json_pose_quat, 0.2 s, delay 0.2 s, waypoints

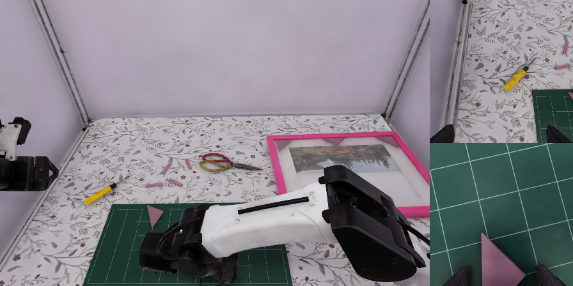R 165 15 18, 45 -14 -88, -25 -97 2, 62. L 279 397 206, 69 -5 -72, -6 -100 1, 84. Camera -161 -6 635, 77 2 -64, -2 -100 -5
{"right": {"position": [0.165, 0.015, 0.018], "rotation": [0.040, 0.962, -0.120, 0.240], "gripper": 0.062}, "left": {"position": [0.279, 0.397, 0.206], "rotation": [0.015, 0.926, -0.028, 0.375], "gripper": 0.084}}

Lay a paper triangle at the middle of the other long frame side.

{"right": {"position": [0.165, 0.016, 0.018], "rotation": [0.037, 0.963, -0.120, 0.239], "gripper": 0.032}, "left": {"rotation": [0.018, 0.927, -0.034, 0.373], "gripper": 0.085}}
